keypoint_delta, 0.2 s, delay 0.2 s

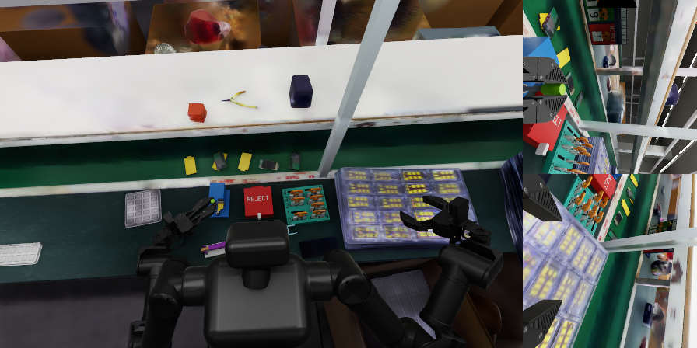R 515 1009 401, -43 59 68, 86 3 52, 108. L -218 1126 462, 71 9 70, 70 -2 -71, 17. Camera 1274, -1 89 46, 100 2 0

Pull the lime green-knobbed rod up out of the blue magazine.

L490417509488531506512530483
